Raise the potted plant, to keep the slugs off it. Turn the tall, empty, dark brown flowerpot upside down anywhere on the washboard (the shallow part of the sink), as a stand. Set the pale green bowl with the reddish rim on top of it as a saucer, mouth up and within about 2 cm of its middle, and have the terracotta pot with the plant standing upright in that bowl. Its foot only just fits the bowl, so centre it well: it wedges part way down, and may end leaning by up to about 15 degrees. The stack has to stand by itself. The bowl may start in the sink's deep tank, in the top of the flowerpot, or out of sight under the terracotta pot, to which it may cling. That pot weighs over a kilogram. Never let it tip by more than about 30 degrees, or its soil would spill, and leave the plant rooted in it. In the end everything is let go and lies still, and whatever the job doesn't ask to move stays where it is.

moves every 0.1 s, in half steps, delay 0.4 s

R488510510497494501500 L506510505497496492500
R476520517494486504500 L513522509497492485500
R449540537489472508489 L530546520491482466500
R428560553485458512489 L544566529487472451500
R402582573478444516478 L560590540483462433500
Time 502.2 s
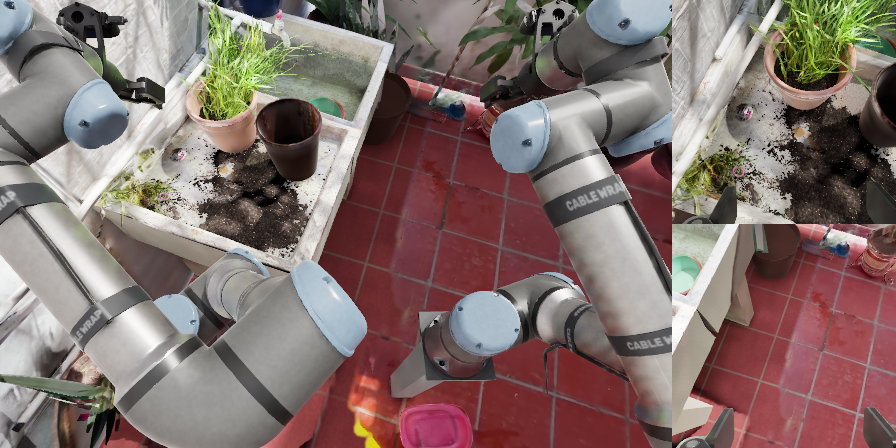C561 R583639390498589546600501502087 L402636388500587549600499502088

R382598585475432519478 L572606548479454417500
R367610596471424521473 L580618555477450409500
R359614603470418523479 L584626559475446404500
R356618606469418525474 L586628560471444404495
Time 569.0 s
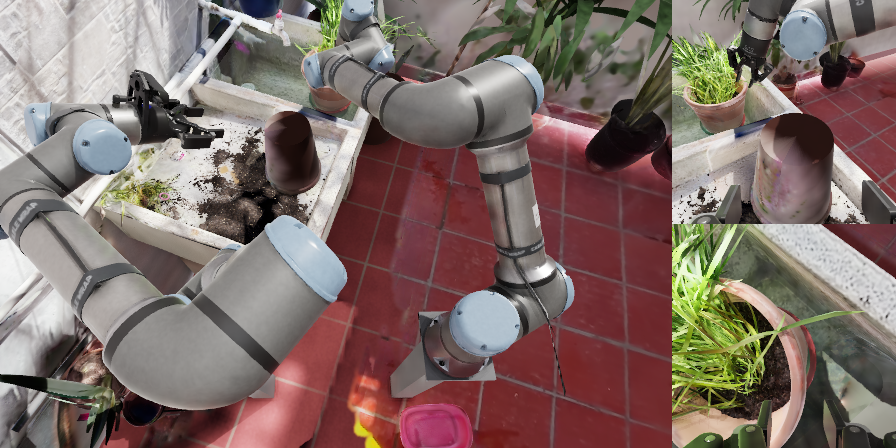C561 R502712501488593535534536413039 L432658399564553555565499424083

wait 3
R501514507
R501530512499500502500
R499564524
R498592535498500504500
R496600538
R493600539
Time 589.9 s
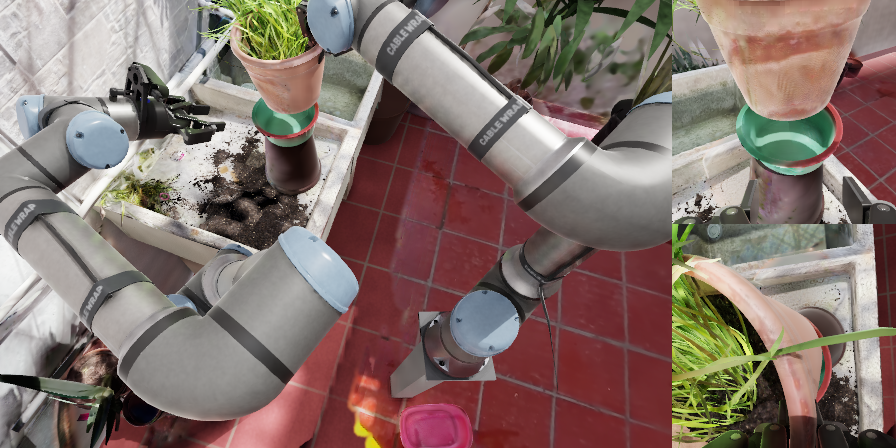C561 R488631417467593515585537463016 L435652396564553555565501424060

hold
hold
hold
R499504497
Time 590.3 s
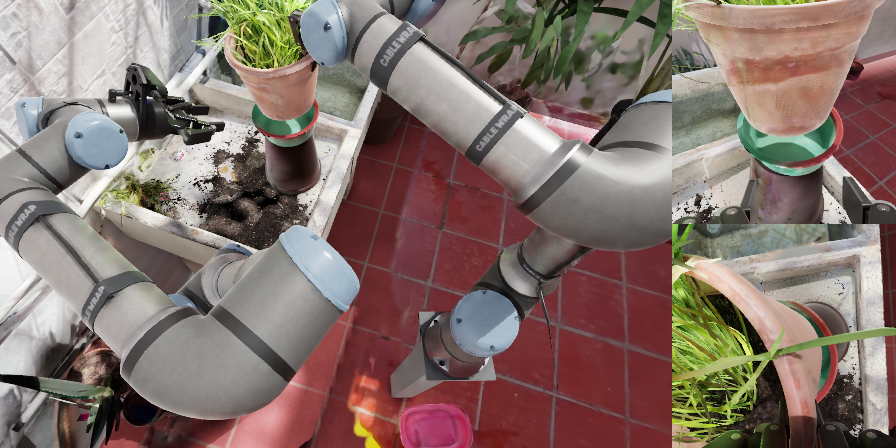C561 R484635415467593515585537463016 L434652396564553555565500424060

R498508495
R497518489
R494526486
R493536487
R494542490
R496542494
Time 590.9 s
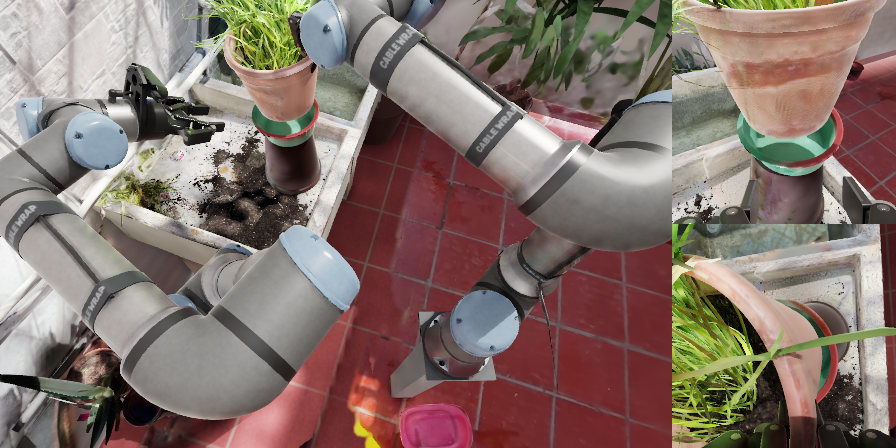C561 R484636415467593516585537463016 L434652396564553555565500424060

R497540496
R499534497
R501528498
R500518500
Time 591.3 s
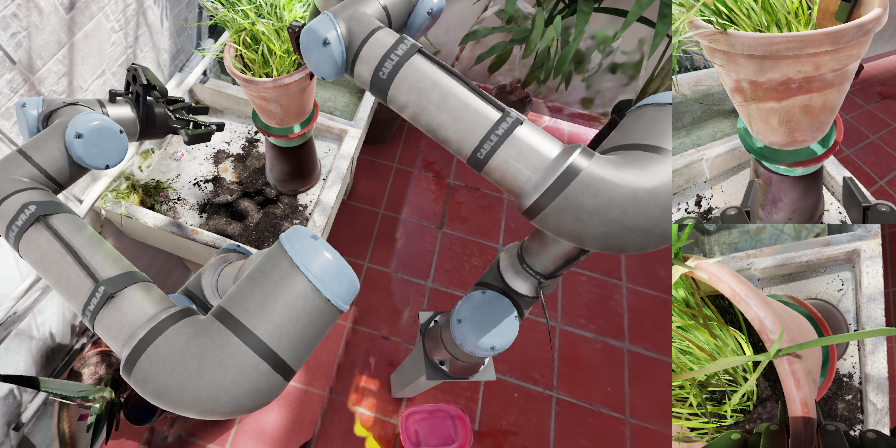C561 R483639413467593516585537463016 L434652396564553555565500424060

R500512500
R500506500
hold
hold
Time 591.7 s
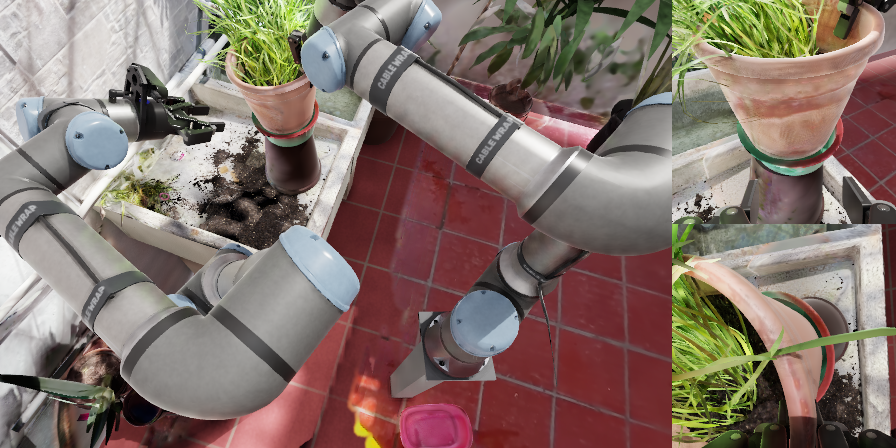C561 R483643413467593516585537463016 L434652396564553555565500424060

hold
hold
R500502500
hold
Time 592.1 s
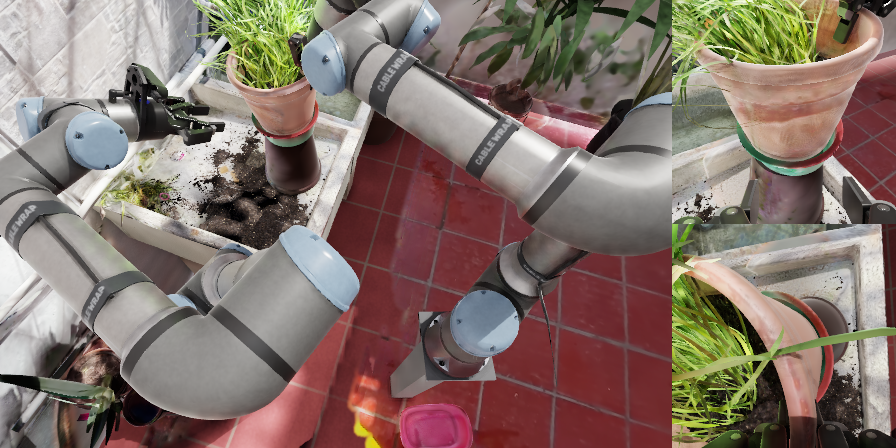C561 R483645413467593516585537463016 L434652396564553555565500424060

R500504500
R500506500
R500506500
R500508500
R500508500
R500508500
R500508500
R500506500
R500508500
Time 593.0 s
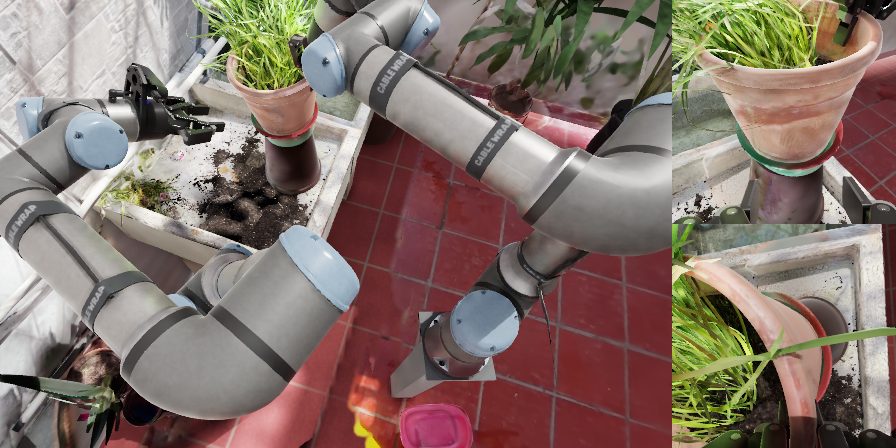C561 R483646413467593516585537463016 L434652396564553555565500424060

R500506500
R500508500
R500508500
R500508500
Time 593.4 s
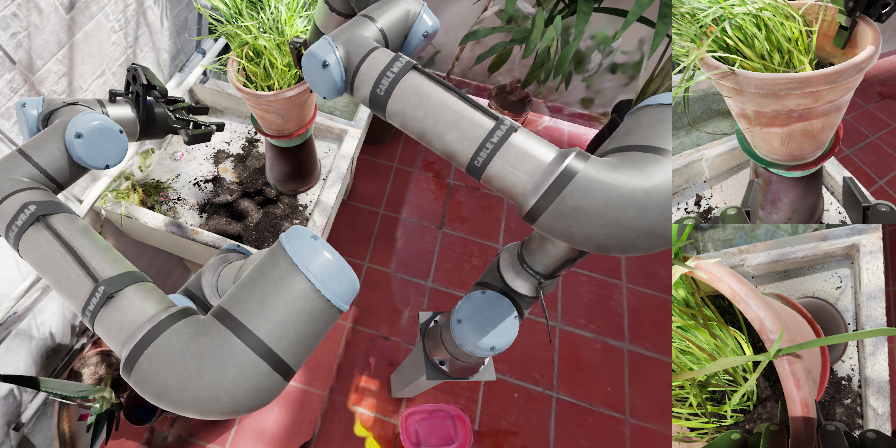C561 R483647413467593516585537463016 L434652396564553555565500424060

R500510500
R500512500
R500512500
R500500500
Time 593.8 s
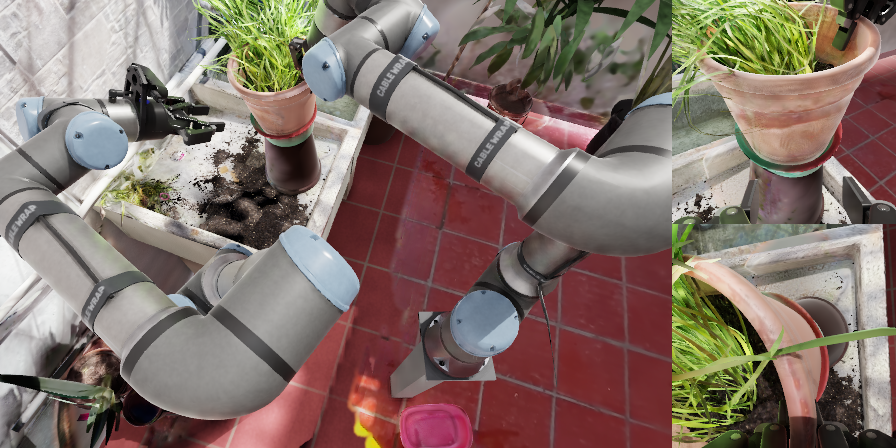C561 R483647413466593516585537463016 L434652396564553555565500424060

hold
hold
hold
hold
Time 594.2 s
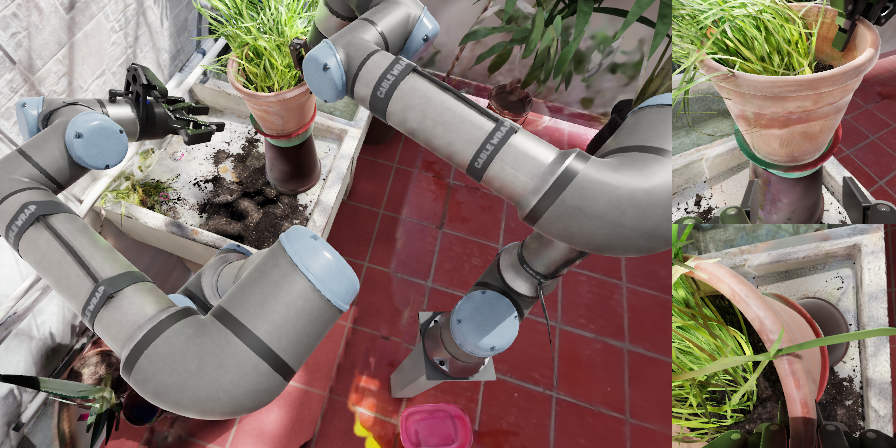C561 R483647413466593516585538463016 L434652396564553555565500424060

hold
hold
hold
hold
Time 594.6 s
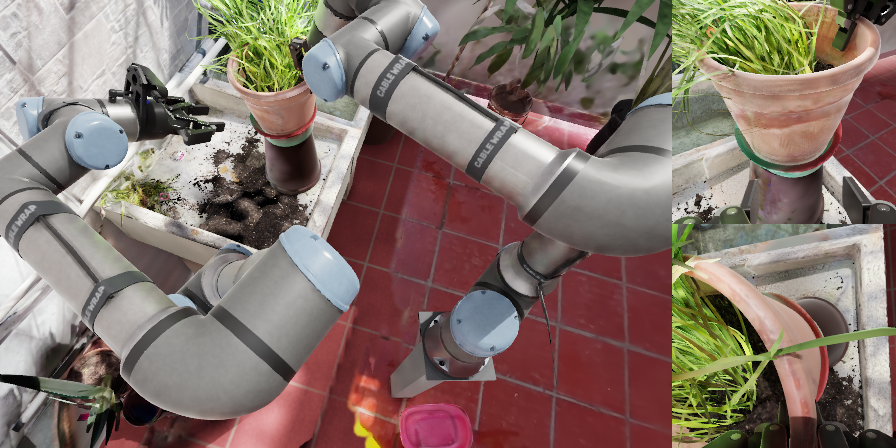C561 R483647413466593516585537463016 L434652396564553555565500424060

hold
R500502500502500501528
R500502500502500501528
R500500500502500501528
R501500498502500501528
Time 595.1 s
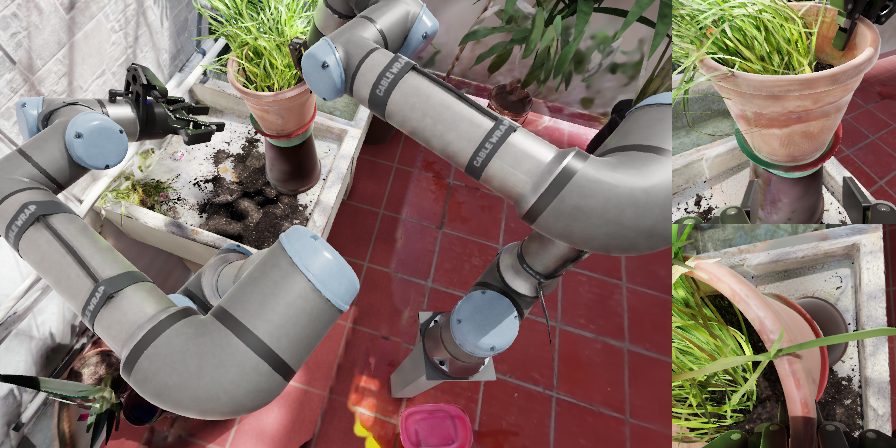C561 R483647413467593516585537463016 L434652396564553555565500424060

R503500499500500500526
R503498499500500500510
R508484497
R513468493
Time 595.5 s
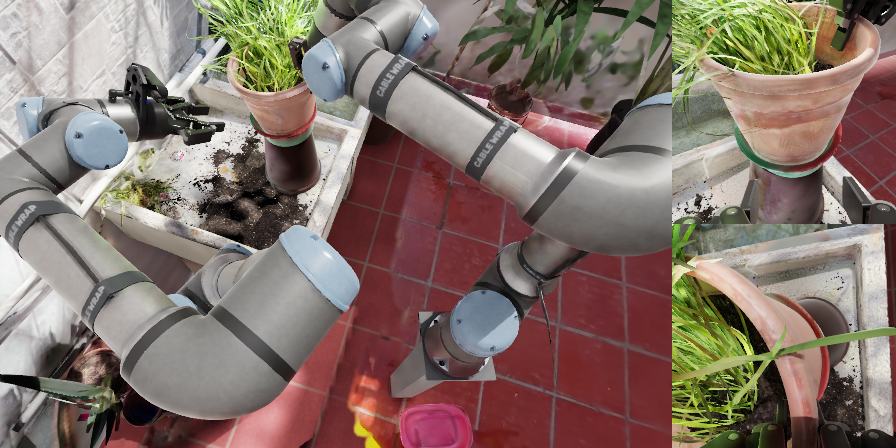C561 R483647413466593516585537463018 L434652396564553555565500424060

R526442489
R538418483
R552396477
R565380470
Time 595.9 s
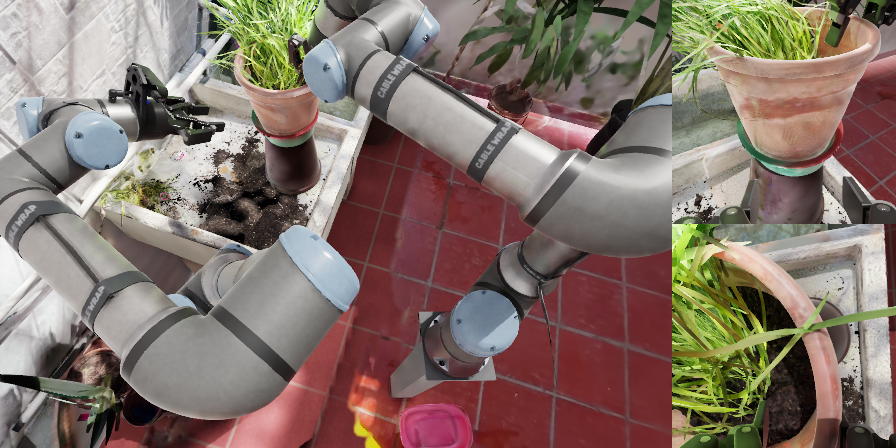C561 R483647413466593516585538463044 L434652396564553555565500424060

R570384469
R570390469
R561412473
R549430478
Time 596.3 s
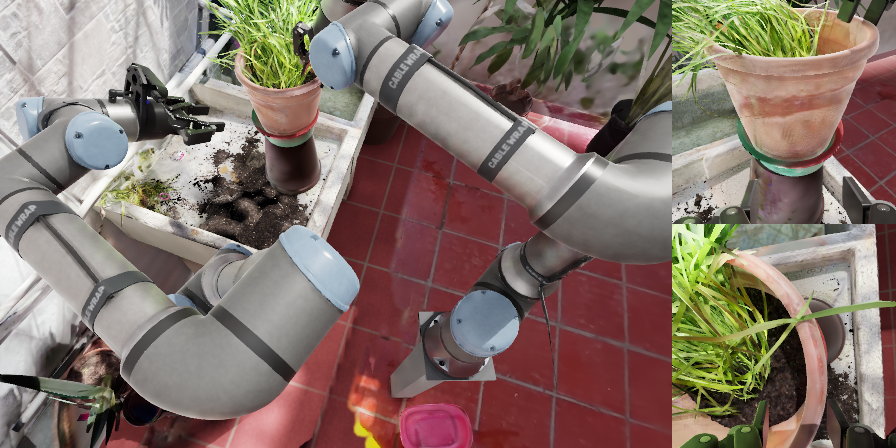C561 R486640412466593516585538463044 L434652396564553555565500424060

R535452484
R521470490
R512484495
R505490498
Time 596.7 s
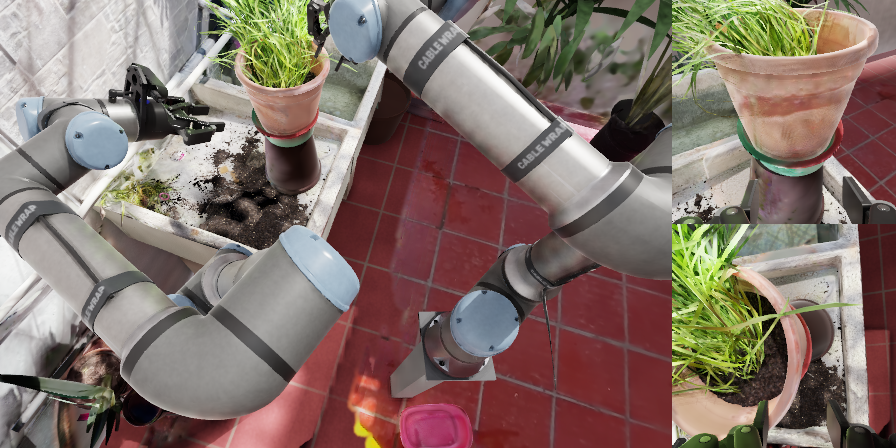C561 R495626408466593516585538463044 L434652396564553555565500424060

R504494500
R503496499
hold
hold
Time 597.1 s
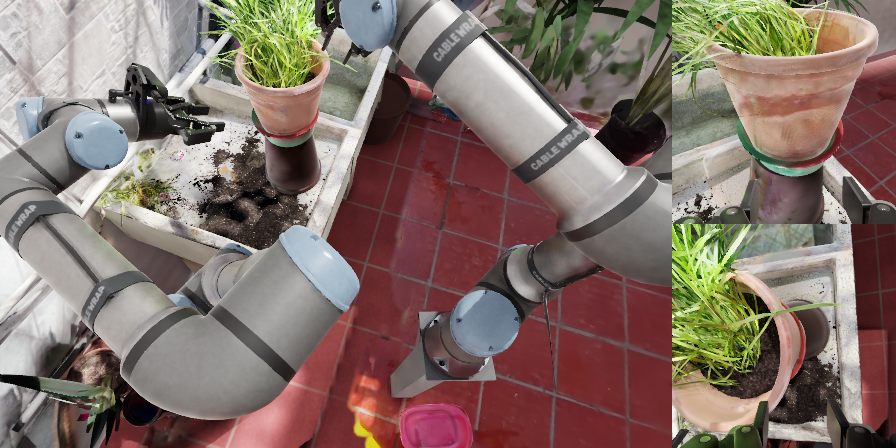C561 R498621406466593516585538463044 L434652396564553555565500424060

hold
hold
hold
hold
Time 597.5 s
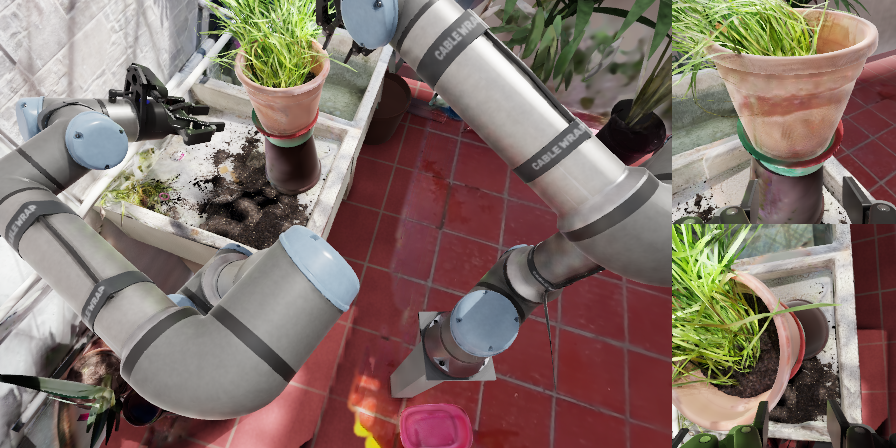C561 R498621406466593516585538463044 L434652396564553555565500424060

hold
hold
hold
hold
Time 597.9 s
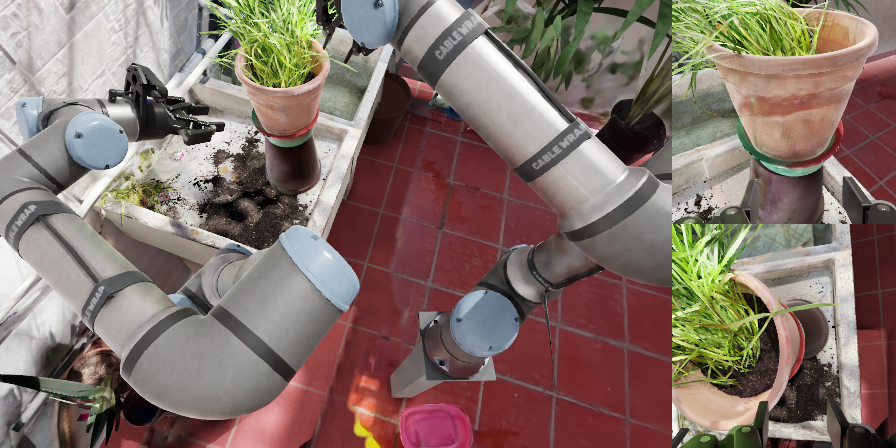C561 R499621406466593516585538463044 L434652396564553555565500424060

hold
hold
hold
hold
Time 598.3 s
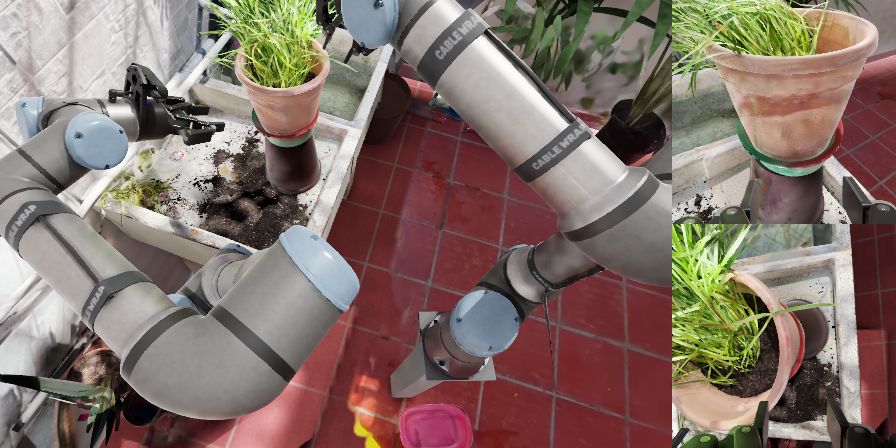C561 R499621406466593516585538463044 L434652396564553555565500424060

hold
hold
hold
hold
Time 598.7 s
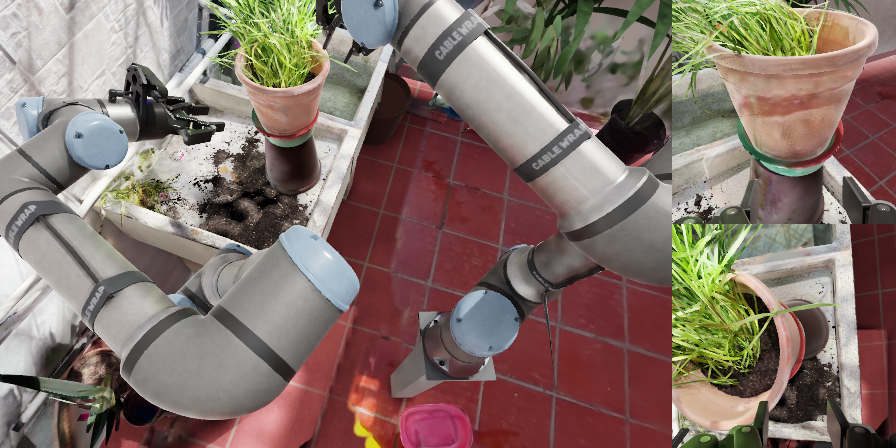C561 R499621406466593516585538463044 L434652396564553555565500424060

done
